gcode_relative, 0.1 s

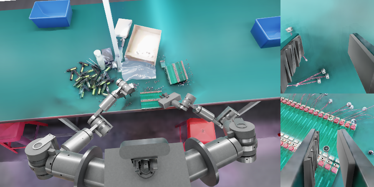R 531 -196 75, 68 36 -64, 45 -89 -3, 17. L 569 97 43, 10 -12 -99, 29 -95 15, 43. Camera -105 10 1381, 46 -2 -89, -8 -100 -2

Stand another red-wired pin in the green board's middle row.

T1 G91 G1 X0.0 Y0.0 Z0.0 A0.0 B0.0 C0.0 S17.7
T2 G91 G1 X-4.2 Y6.4 Z3.4 A1.5 B1.5 C4.1 S42.3
